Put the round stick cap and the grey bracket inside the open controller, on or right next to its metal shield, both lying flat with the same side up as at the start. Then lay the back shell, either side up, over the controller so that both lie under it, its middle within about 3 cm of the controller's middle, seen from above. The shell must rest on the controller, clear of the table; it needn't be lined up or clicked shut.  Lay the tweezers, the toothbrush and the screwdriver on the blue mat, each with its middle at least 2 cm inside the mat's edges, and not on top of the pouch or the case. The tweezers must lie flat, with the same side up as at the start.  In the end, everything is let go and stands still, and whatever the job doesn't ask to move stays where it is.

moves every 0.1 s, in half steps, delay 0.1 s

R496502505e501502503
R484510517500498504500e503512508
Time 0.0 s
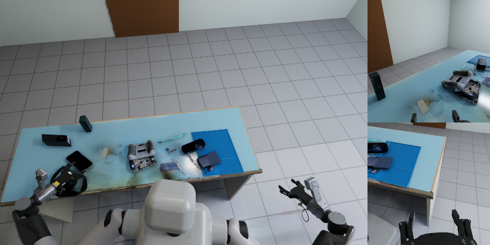C558 R633772330467557575592500540071e601743221 L370774352555527579582499443071e386750237

R467520536503494508500e508524517
R448524556506490511500e514534528
R428526572505486513500e517540536
R412524584505484513500e522544546
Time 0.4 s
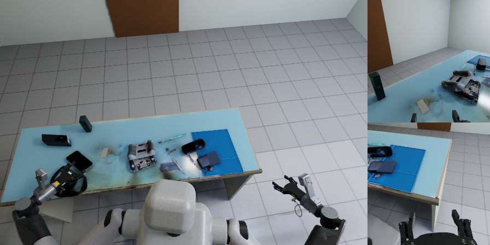C558 R626777337460553575590505544071e602748225 L370774352555527579582499443071e386750237

R395520592508480512500e522546555
R381514595506476511500e523546562
R371506593505474509500e527540570
R367494589507474505500e527532575
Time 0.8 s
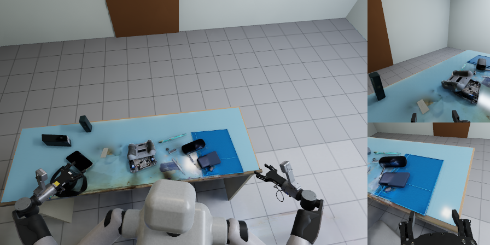C558 R605782355446547570582512555071e607756236 L370774352555527579582499443071e386750237

R364488579506472502500e524524576
R364484568505472498500e525516578
R374482557503474493500e524506576
R383484544502476490500e522498570
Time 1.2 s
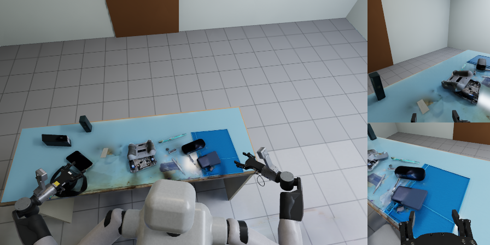C558 R579781369434546560571511569071e612760250 L370774352555527579582499443071e386750237

R397484532503478488500e518490564
R413488521504482486500e516486555
R430490516504484486500e515482548
R444494509502488486500e511482540
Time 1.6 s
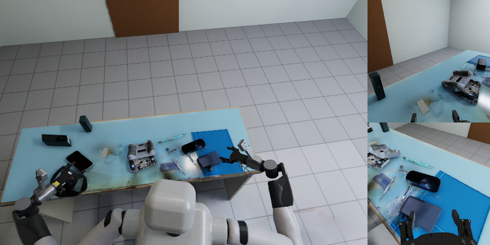C558 R559780375431551551562506578071e615759262 L370774352555527579582499443071e386750237

R460496507501492487500e509484530
R471496503502492490500e506486522
R484498502502496494500e505490513
R493498501e502496505
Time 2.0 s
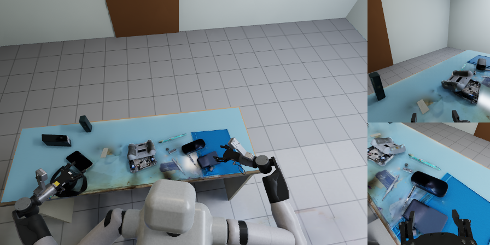C558 R552780376432556548558501582071e617756267 L370774352555527579582499443071e386750237

hold
hold
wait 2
R484506497497502497494
R467516495496504494494
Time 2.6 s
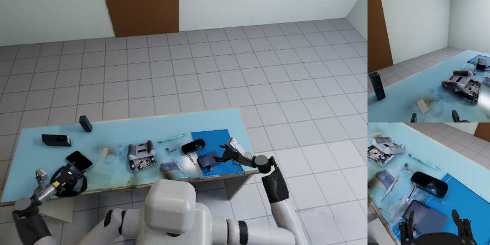C558 R551780376433557548558500581070e617756268 L370774352555527579582499443071e386750237

R440526488492504488484
R424534485488508486487
R403534483487508484477
R395538481484510480483
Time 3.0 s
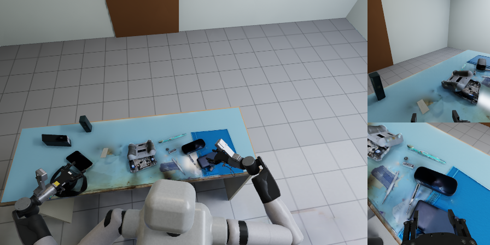C558 R541788374442567547564501577052e615760273 L370774352555527579582499443071e386750237

R387532480483510480476
R383528483483510480484e487462633
R395540481479516472490e468456656
R383552474474518465500e434462681
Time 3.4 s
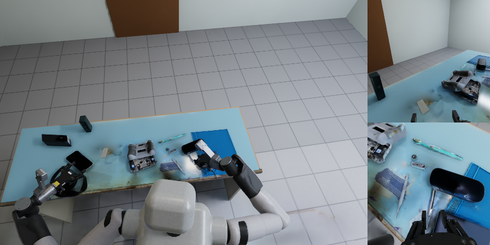C558 R522793371452576544569503572027e609766290 L370774352555527579582499443071e386750237

R375556466470516463500e411458693
R371556460470516459500e391444699
R389550459473510460500e394436677
R415542464480506461500e406434645
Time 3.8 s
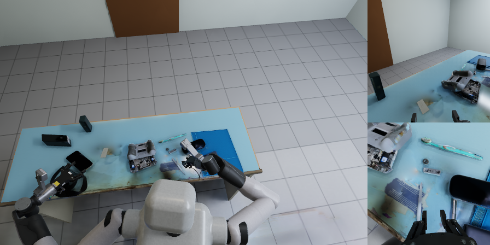C558 R505798369460584538576507565025e601763309 L370774352555527579582499443071e386750237

R454522480492502473500e438450589
R484500502501498492500
R500498504
hold
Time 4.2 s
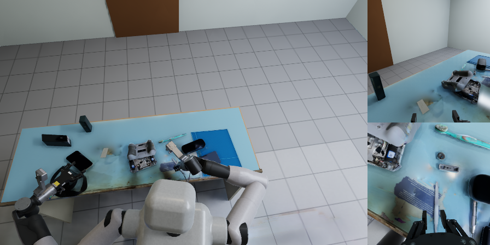C558 R497802365473591533577500564025e591756324 L370774352555527579582499443071e386750237

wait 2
R499508506502500501500
R497516512505502504500
R495528511506502507500
R495534511508504508500e515496489
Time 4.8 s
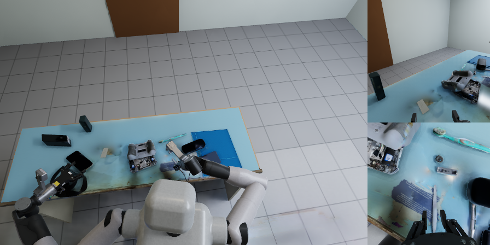C558 R496804368472589536578499563025e591757324 L370774352555527579582499443071e386750237

R497536503504502506500e515486496
R504530502
R500518500
R501512498
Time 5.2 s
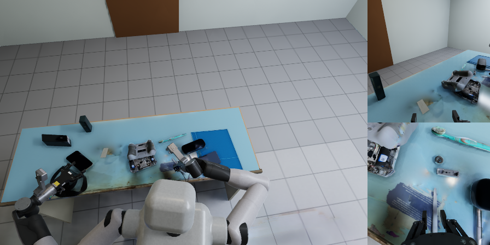C558 R496810369469587539578500562025e593757322 L370774352555527579582499443071e386750237

R499508497
R499510497
R499510497500500500493
R499508497500500500493e503490503
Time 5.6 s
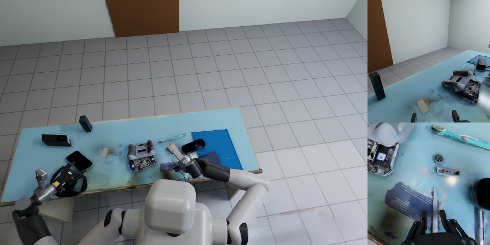C558 R496811369469587539578500562024e593757322 L370774352555527579582499443071e386750237

R499508497500500500489e503490503
R502504501500500500493
R500504500500500500484
R500502500500500500487
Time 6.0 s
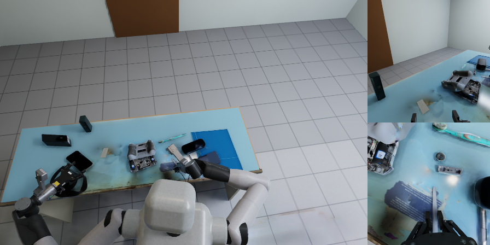C558 R496812368469587539578500562011e593756322 L370774352555527579582499443071e386750237

R500502500500500500493
R500502500500500500493
R500502500500500500493
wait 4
R502486501
R506470502
R529448514502496501493
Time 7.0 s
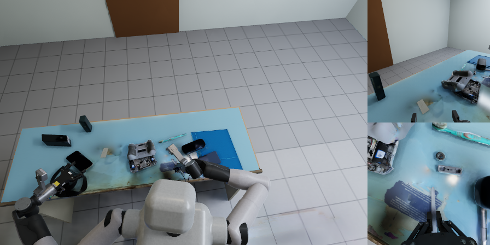C558 R496812368469587538578500562008e594755322 L370774352555527579582499443071e386750237

R546436524504494502493
R576432537503490499493
R591432541503486499493
R610442553504486500493e563442444
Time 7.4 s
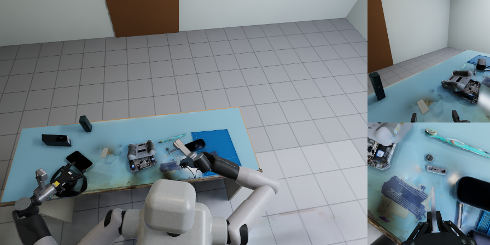C558 R506801372466587535573501569008e601748317 L370774352555527579582499443071e386750237

R614456553502484501493e557440442
R625472553501484498493
R631482554501482498493e541442446
R639492553501480498493e533442453
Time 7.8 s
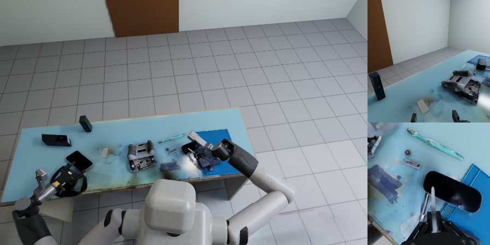C558 R525794380461586532564501577008e611739308 L370774352555527579582499443071e386750237

R647492554501478498493e525450463
R650498555501480498493e515464476
R644502555501482498493
R602534541501488498493
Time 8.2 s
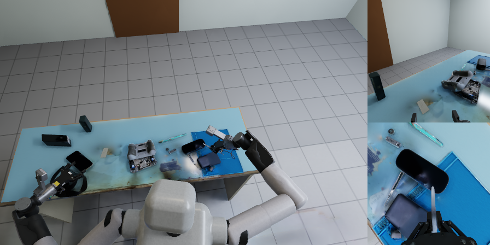C558 R550794390456586525550501587008e615732302 L370774352555527579582499443071e386750237

R564560529501490498493
R525572508498490499493
R508568501
R496546498
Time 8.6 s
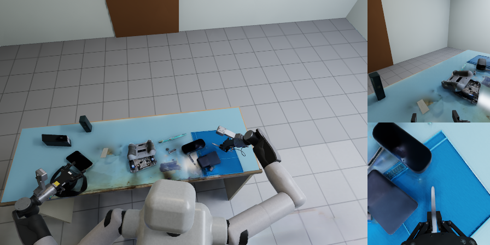C558 R562805395455586523544499590008e614733304 L370774352555527579582499443071e386750237

R496530498
R497514503
R497508501
R496500500500500500514
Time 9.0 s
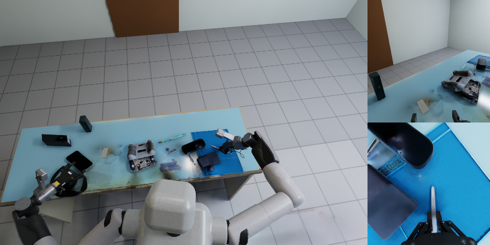C558 R562811394455587522544500590008e614734305 L370774352555527579582499443071e386750237

R495496502500500500510
R495496502500500500507
R495496502
R495496502
